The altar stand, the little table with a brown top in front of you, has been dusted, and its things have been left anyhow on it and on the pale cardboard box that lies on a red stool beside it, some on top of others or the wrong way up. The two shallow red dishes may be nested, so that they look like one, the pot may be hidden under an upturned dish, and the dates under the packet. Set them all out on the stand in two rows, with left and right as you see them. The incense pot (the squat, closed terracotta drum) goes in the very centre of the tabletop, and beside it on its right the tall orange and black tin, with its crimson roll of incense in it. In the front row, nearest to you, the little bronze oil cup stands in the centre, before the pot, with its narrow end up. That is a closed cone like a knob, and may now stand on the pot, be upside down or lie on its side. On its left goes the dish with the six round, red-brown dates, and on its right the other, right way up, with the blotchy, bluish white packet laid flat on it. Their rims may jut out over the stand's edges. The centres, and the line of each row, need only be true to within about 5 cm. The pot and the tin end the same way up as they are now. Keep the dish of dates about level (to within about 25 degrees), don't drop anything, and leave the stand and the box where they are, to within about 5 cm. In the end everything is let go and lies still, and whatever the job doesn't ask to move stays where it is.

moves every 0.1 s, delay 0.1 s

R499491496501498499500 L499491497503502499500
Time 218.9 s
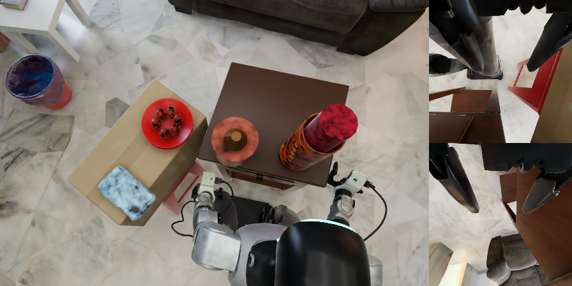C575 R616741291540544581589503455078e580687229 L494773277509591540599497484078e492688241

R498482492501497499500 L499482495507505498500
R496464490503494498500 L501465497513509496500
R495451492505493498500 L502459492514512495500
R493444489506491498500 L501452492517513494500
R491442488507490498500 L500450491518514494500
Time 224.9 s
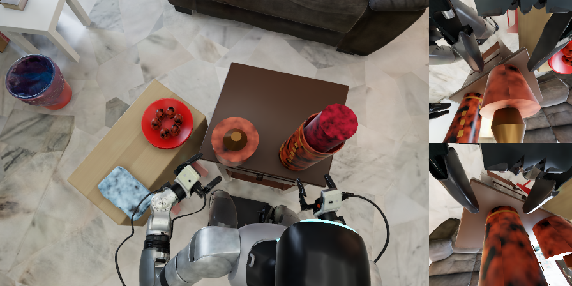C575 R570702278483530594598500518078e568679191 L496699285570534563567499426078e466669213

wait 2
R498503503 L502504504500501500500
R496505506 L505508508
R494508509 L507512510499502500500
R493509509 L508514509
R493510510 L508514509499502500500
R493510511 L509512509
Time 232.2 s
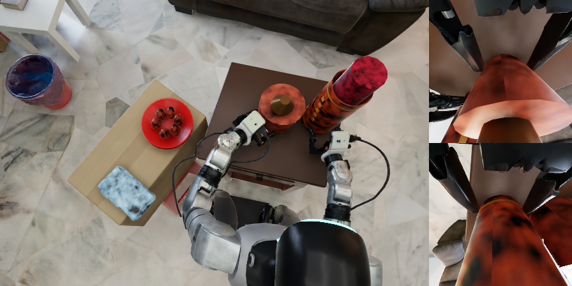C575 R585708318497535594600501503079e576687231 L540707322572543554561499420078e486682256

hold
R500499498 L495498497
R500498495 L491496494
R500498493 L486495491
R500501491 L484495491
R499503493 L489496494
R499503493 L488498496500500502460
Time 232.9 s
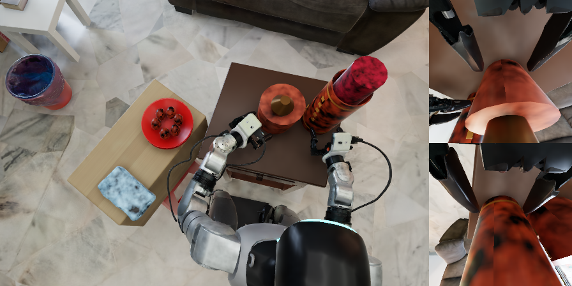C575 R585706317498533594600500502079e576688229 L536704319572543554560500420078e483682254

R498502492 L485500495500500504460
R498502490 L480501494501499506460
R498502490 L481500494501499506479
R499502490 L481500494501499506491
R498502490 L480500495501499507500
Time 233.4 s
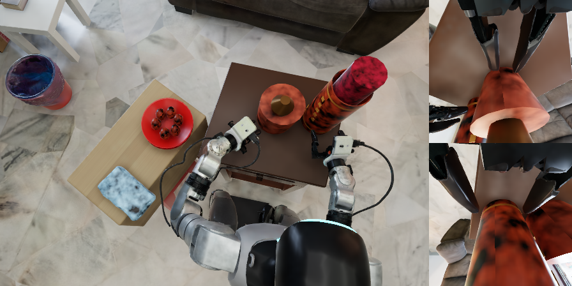C575 R586705314498533594600500502079e576688227 L531703317570546554559505419025e479681252

R498502492 L484501496500499505500
R496501492 L484501497500499506500
R495500491 L482502497501499507500
R494500490498499500500 L478503496501499508500
R493499490498498500500 L478503496502499508500
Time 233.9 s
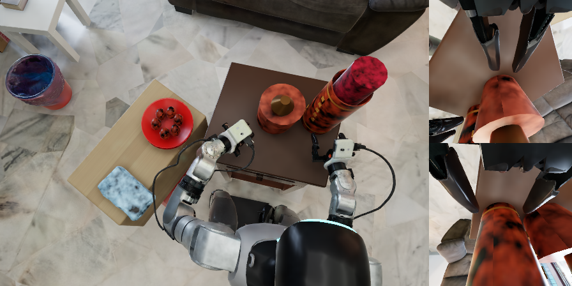C575 R585703311497533594600500503079e575688224 L525703314567551554557512419024e474679249

R493499489498498500500 L478502496502499508500
R494500490498498500500 L481502497501499507500
R492499493497497501500 L481501497501499507500
R490499495497497501500 L479502497501498508500
R488499495497496501500 L477502496502498509500
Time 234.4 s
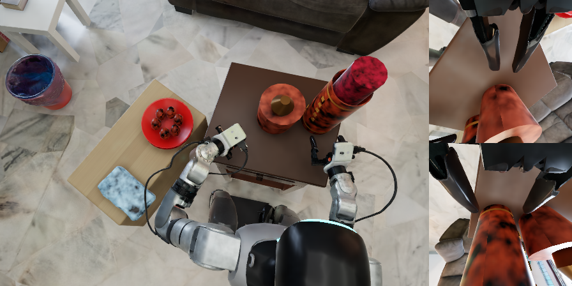C575 R582701308495534594600500506079e575688222 L518703312562556555554520418024e470677247

R488498496497496500500 L477501497502499509500
R487499495497496500500 L477501497502499509500
R490499496497497500500 L480501498502499508500
R490498496498497500500 L480501497502499508500
R490499496497497500500 L479500497502499508500
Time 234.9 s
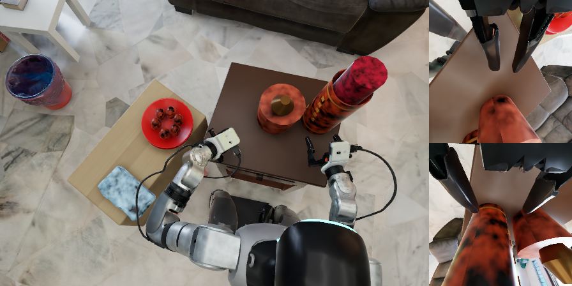C575 R578698308490535593599500510079e576688222 L512704310556561556551527419024e466674244

R488498497497496500500 L477501497502498509500
R488498497497496501500 L477500497503498509500
R488498497497496501500 L477500497503499509500
R490499496497496501500 L479499499503499508500
R489499497497496500500 L479499499503499508500
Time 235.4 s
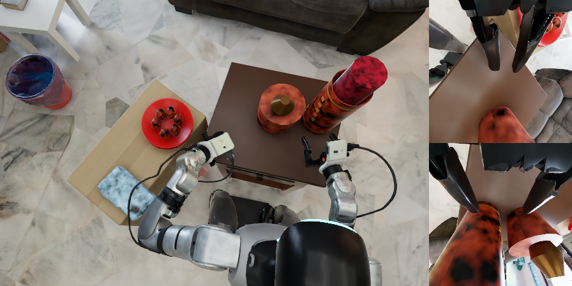C575 R574695307486536592599500515079e576688224 L505704308550565557547535419024e463671241

R489498498497496500500 L478500498502499508500
R488497499497496500500 L476500497503499509500
R489498498497496500500 L476499497503499509500
R489499498497496500500 L477499497503499509500
R490500498497497500500 L479498499503498508500
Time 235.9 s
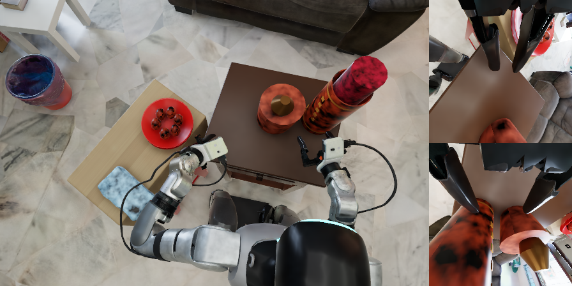C575 R569692307480538590598499521079e577688226 L497704306543569559542543420024e460667238

R490499499497497500500 L479499499503498508500
R490498499497497500500 L477499498503498509500
R490497500497496501500 L476499498503499510500
R490498500497496501500 L476498498503499510500
R489498501497496501500 L476498498503499510500
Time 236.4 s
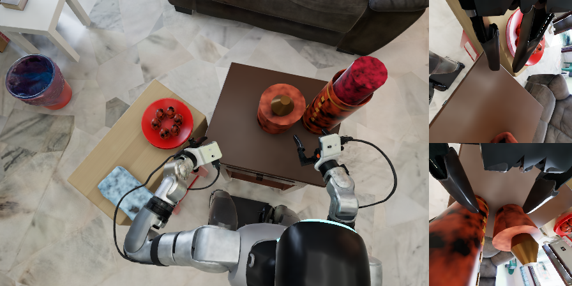C575 R566689308476539589596500526079e577687230 L491704304535571561536549421024e458664235

R491499500497497500500 L478498498503499508500
R491499501496497500500 L478498499503499508500
R491499501496497500500 L477498498503499509500
R490498502496497500500 L475499498503499510500
R490499502497497501500 L475499497503499510500
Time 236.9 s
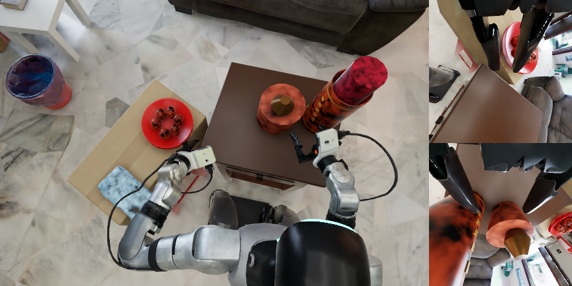C575 R563686309473541587595499530079e577686234 L485704302530572562531554422024e456661232

R490498503497497501500 L475498498504499510500
R492500502497497501500 L477498499503498509500
R492501503496497500500 L477498499503499509500
R492501503496497500500 L476498498503499510500
R492500504496497500500 L474499497503499511500
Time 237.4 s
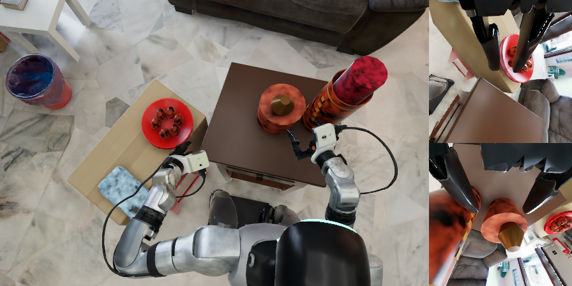C575 R559682312469541586594499535079e577684240 L478704300522573565524561424024e455657228

R492500504496497500500 L474498497503499511500
R492500504496497501500 L474498497503499510500
R493501503496497501500 L477498498502499509500
R494502503496498501500 L478498498502499509500
R496502503496499500500 L478499498502499509500
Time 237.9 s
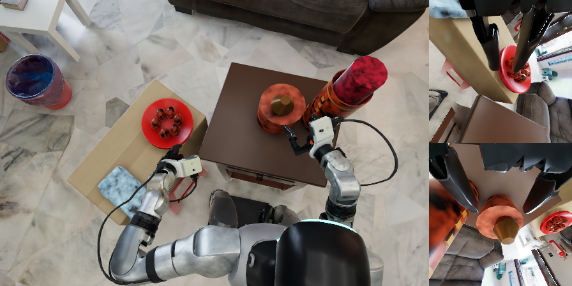C575 R556680314465543583592499539079e577682245 L471703298515573567516565426024e455655225

R496502503496499500500 L478499497502499509500
R496503502497499500500 L479499497502498508500
R496503502497499501500 L481498497502498507500
R496503502497499501500 L482498498502498507500
R496502502497498501500 L482499498501499506500
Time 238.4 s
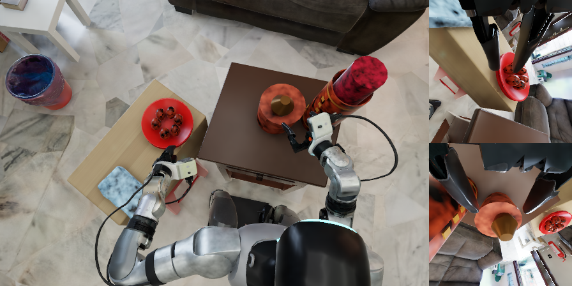C575 R555678315464544582591499541079e577681247 L466703297509571569510569428024e455653223

R497503501497499500500 L483499498501499506500
R497502501 L483500497501498506500
R498503501 L484499498501498506500
R498503501497499500500 L485499498500498505500
R499504501 L485499498500498505500
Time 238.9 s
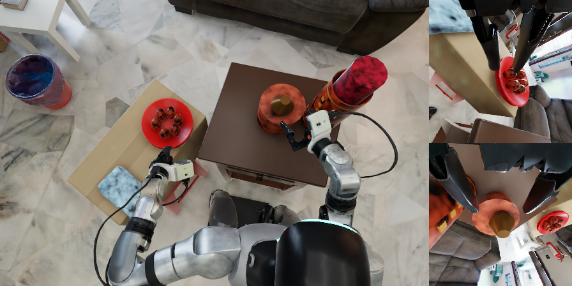C575 R554678316463545581591499542079e577680249 L464703297507571570507570429024e455653223

R498503501 L485500497500498505500
R498503501 L485500497500498505500
R498503501 L485500497500498505500
R498503501e504498502 L486499498501498504500
R498503501498499501500e504498502 L486499498501498504500
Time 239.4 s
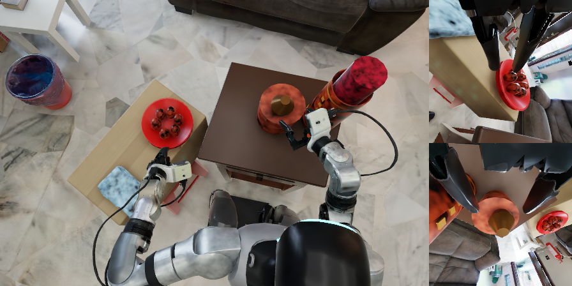C575 R553677316462545581590499543079e577679250 L462703296504571571505571429024e455652222

R497502501498498501500 L485499497500498505500
R498501502 L485500497500498505500
R499501502 L485500497500498505500
R499502501 L486499497500498505500
R500504501 L487500497500498504500
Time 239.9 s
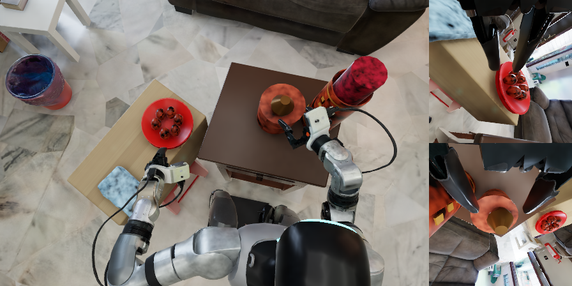C575 R552676317461545580590499544079e577678251 L460703296502570571503571430024e455652221

R500504501 L489499498500498503500
R500504500 L490499499500498503500
R500503500 L490500498499498503500
R500502500 L490500498499498503500
R501502500 L491500498
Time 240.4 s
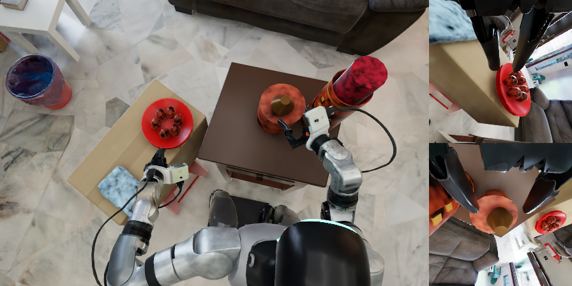C575 R552677317461546580590500544079e577678251 L458703295501570571502571430024e455651221

L494500500
L497500500
hold
hold
hold
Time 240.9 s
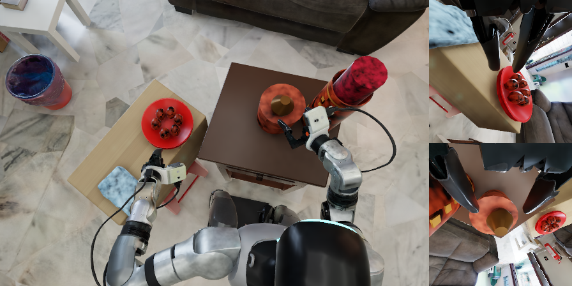C575 R552677317461547579590501544079e577678251 L457703295499570571501571430024e455651221

R497503508
R493505516
R490508520
R491509519
R495506513
R495505511
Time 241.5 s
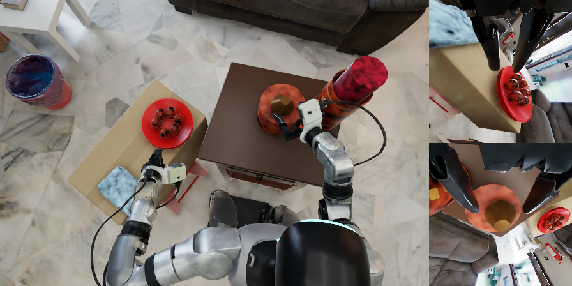C575 R549680323461547579590501544079e575677253 L457703295499570571501571430024e455651221

R494505511
R494505511
R496503507
R497502506
R497502506
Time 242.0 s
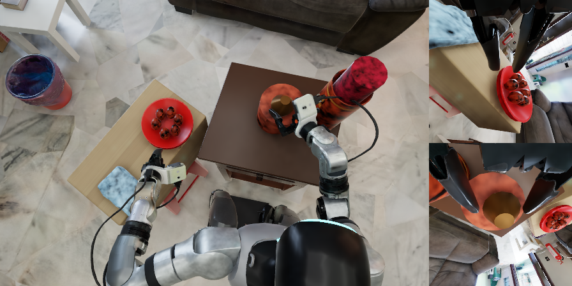C575 R547682327461547579590501544079e574676254 L457703295499570571501571430024e455651221

R496502507
R496502507
R496502507
R497501505
R498499503
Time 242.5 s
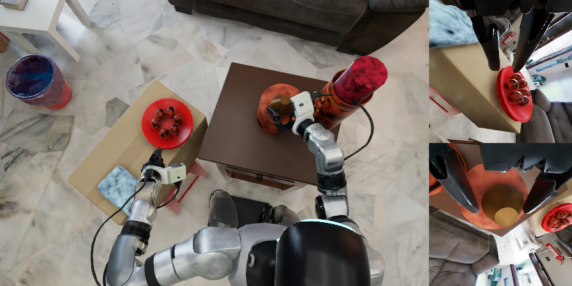C575 R546684329461547579590501544079e573675255 L457703295499570571501571430024e455651221

R499497501501499500460
R499497501501499500460
R498498500501499500460
R498497500501499500460
R499497500501499500460
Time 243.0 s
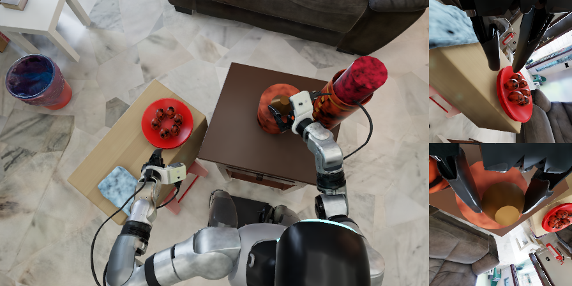C575 R546684330461547579590501544067e573675255 L457703295499570571501571430024e455651221

R499498500
R499498501
R500498501
hold
hold
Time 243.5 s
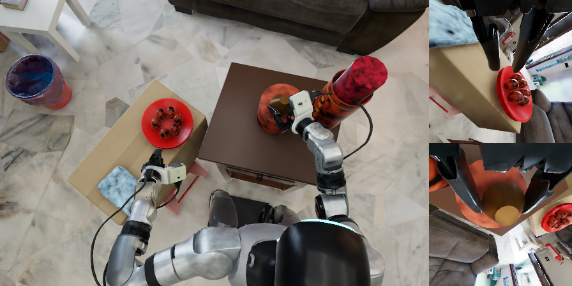C575 R546684330460547579590501545067e573675256 L457703295499570571501571430024e455651221

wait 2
R499488497
R499477494
R497480480499496500490
R495490467499492501490
R493497461499490501490
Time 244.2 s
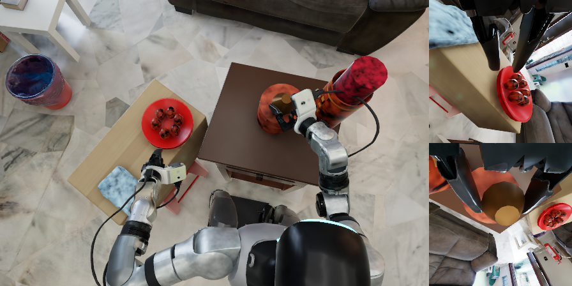C575 R545677325458546578588500548067e574674256 L457703295499570571501571430024e455651221

R490500458499489500490
R490501457500489500490
R491503457499490500490
R491512461500490500490
R492521464499491500490
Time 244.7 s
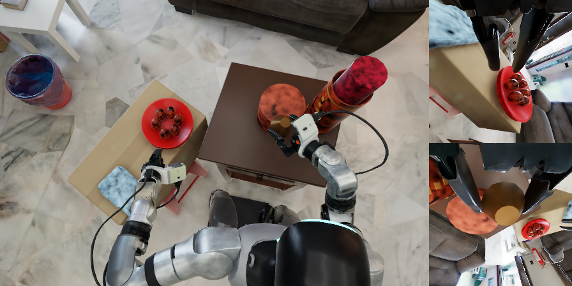C575 R542677309447546571581500559067e578679249 L457703295499570571501571430024e455651221

R494526469499492500490
R493528480501495501490
R496535491501497501490
R497538497e510506472
R500527500
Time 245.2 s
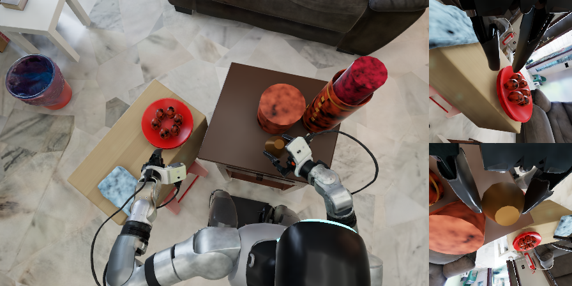C575 R540690299441547566575501566067e582684236 L457703295499570571501571430024e455651221

R499523500
R498522499
R501526499
R502522499
R502519499
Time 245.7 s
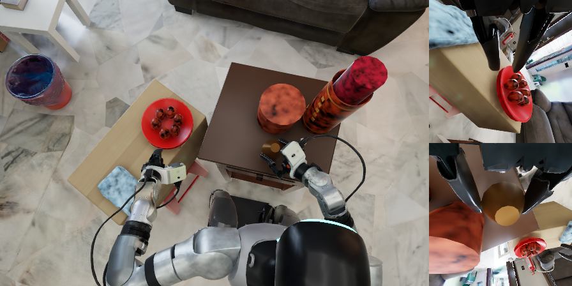C575 R540700299441546566574500567067e584685230 L457703295499570571501571430024e455651221

R502516498
R502515498
R502513498
R502513498
R501513498
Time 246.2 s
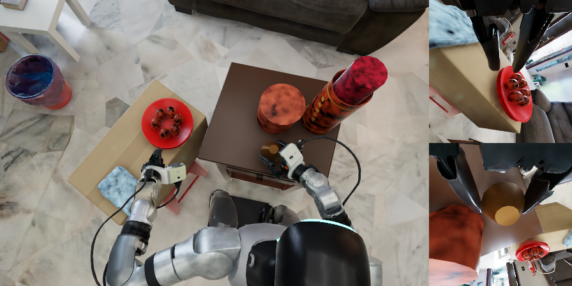C575 R540705299441545566574500567067e584686229 L457703295499570571501571430024e455651221

R501512497
R502509497
R501506497
R501505498
R502505498
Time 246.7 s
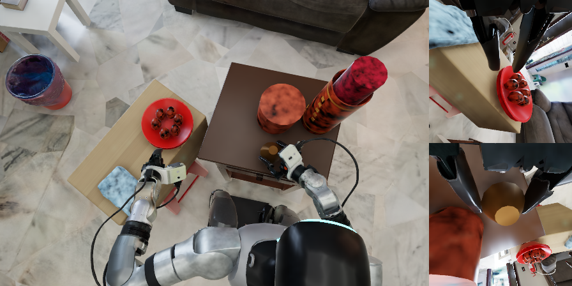C575 R540707299441546566574500567067e584686228 L457703295499570571501571430024e455651221

R502505497
R501503498
hold
hold
hold
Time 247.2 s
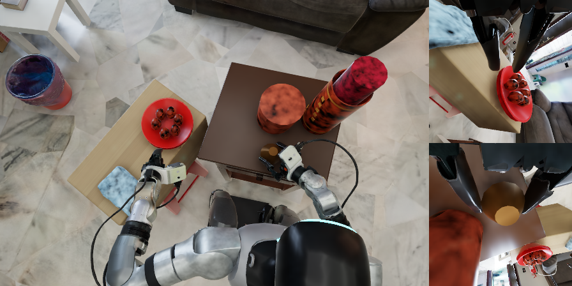C575 R540708299441547566575500566067e583686227 L457703295499570571501571430024e455651221

R501503500
R500506500
R500505500
R499506500
R498507499
R499506499
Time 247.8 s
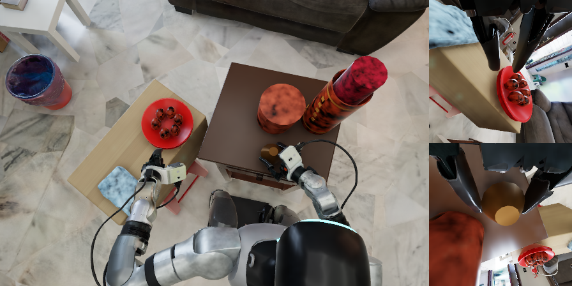C575 R541710299442547567575500566067e583686227 L457703295499570571501571430024e455651221

R498506499
R498507499
R499507499
R499507499
R499509498
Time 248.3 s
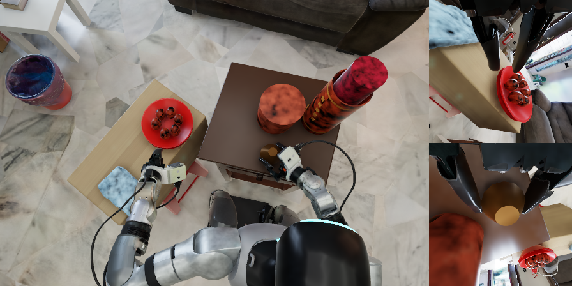C575 R541712299441546567575500566067e583686227 L457703295499570571501571430024e455651221

R499509498
R500512496
R500500500500500500490
hold
hold
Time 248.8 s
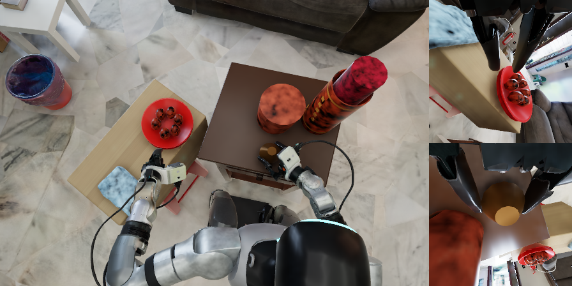C575 R540711300440543568575499566067e582686227 L457703295499570571501571430024e455651221

hold
hold
R500501500500500500514
R500501500500500500512
R500501500500500500511
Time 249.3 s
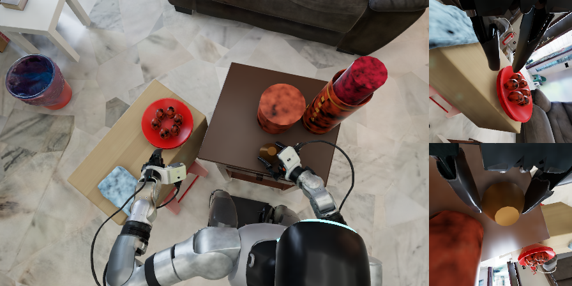C575 R540711300441543568575500566072e582686227 L457703295499570571501571430024e455651221

hold
hold
hold
hold
hold
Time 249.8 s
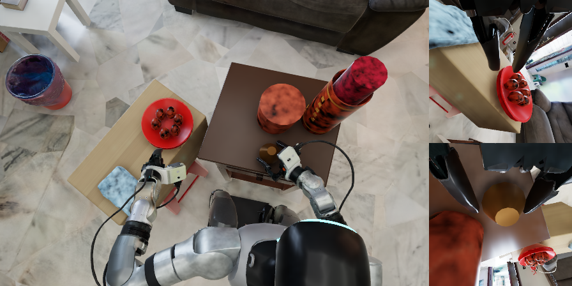C575 R540712300441543568575500566078e583686225 L457703295499570571501571430024e455651221

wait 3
R506495491
R514490483
R521482477
R522477476
R527478478501504502500
R531479480502508502500
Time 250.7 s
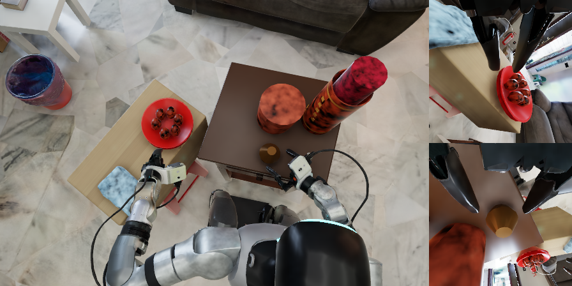C575 R549707290442545568576500565078e588684216 L457703295499570571501571430024e455651221

R530482485502510501500
R532482486502511500500
R534482486502511500500
R538483484501512500500
R538482484502512500500
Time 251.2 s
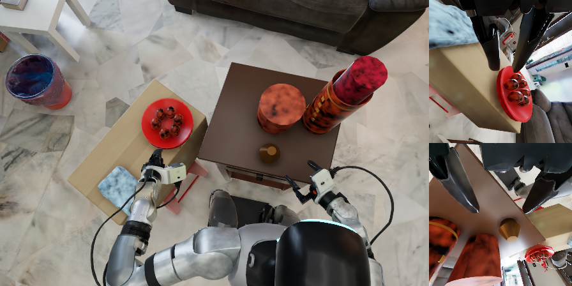C575 R562703283452545576585501553078e590679204 L457703295499570571501571430024e455651221

R538481484502513500500
R538482484502512500500
R538482484502512500500
R538482484502512500500
R538482483501512500500
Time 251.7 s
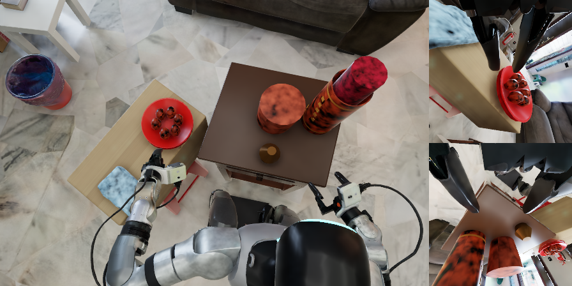C575 R578697275467544584593501537078e590673193 L457703295499570571501571430024e455651221

R538483483501513500500e498480480
R539483482501513500500e497480481
R539483482501513499500
R540484483501513499500
R536487483500511499500
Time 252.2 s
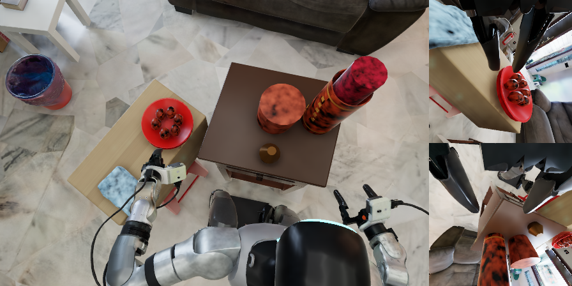C575 R595690267484543589598501517078e587665184 L457703295499570571501571430024e455651221

R531489485500510500500
R526491487500509500500
R520494490500507500500
R518496491499506500500
R516496491499505499500
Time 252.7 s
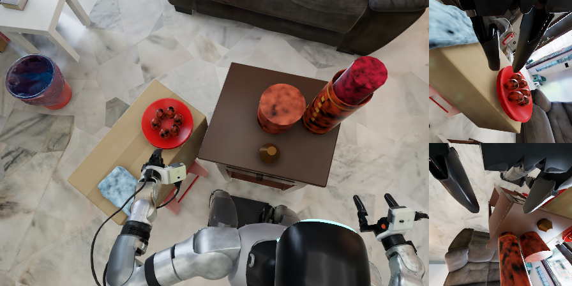C575 R604686263493542590600501507078e586662182 L457703295499570571501571430024e455651221

R514497492499504499500
R513497492499504500500
R512497493499504500500e502490496
R512497492499504500500e502490496
R512497493499504499500
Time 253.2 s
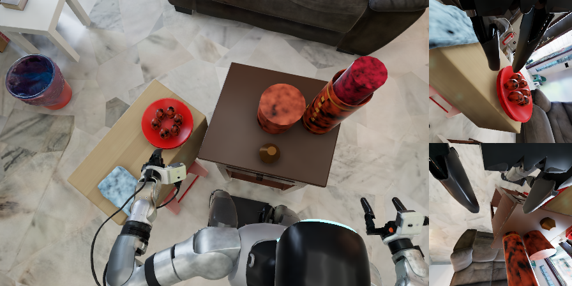C575 R607685261496543590600502504078e586661181 L457703295499570571501571430024e455651221

R510497495500504499500
R508499496
R506500496
R506500496
R505500497
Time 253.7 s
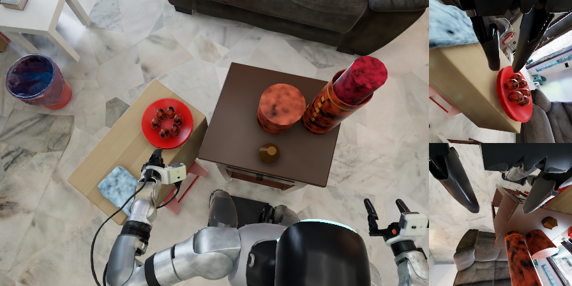C575 R608684260498542591600501501078e586659180 L457703295499570571501571430024e455651221

R505500497
R503500497
R502500498
hold
hold
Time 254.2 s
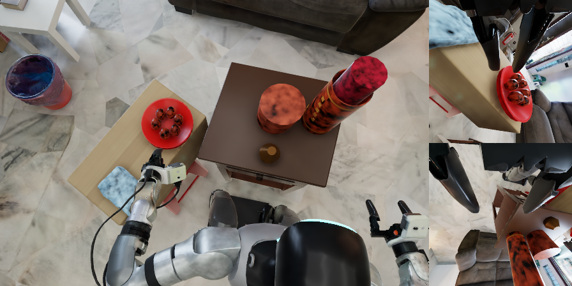C575 R610684259500543590600501500078e586659180 L457703295499570571501571430024e455651221

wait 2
L501503502501500500494
L502507504501500500494
L502510505
L501511504
L501510503
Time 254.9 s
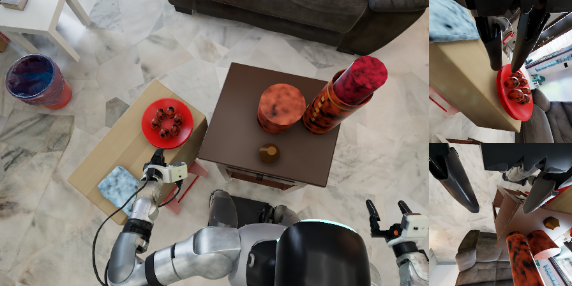C575 R610684259500543590600501500078e586659180 L458705297500570572501572430018e455653223

L501509502
L501507502
L500506502
L500506502
L501506502
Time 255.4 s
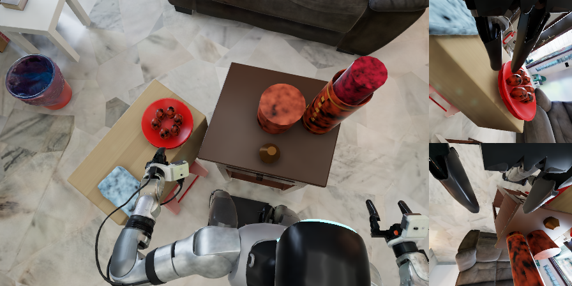C575 R610684259500543590600501500078e586659180 L458708298499570571501571430018e455654224

L501506502
L501505502
L500505502
L501505502501500500500
L501505502
